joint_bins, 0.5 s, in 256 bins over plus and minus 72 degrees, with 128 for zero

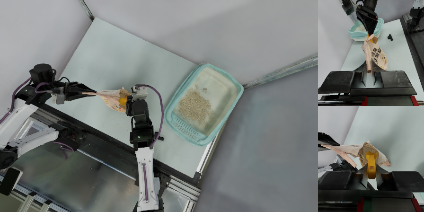R joints 32 92 80 -25 -21 18, 335 -7 241, 43 70 -56, 55 -70 -45, 21. L joints 3 72 54 -22 77 61, 295 168 266, 23 -96 -13, -91 -17 -38, 12. Camera 313 -176 907, 11 4 -99, 44 -90 1

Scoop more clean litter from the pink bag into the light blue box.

126 143 159 97 122 117 0 128 128 128 128 128 128 0
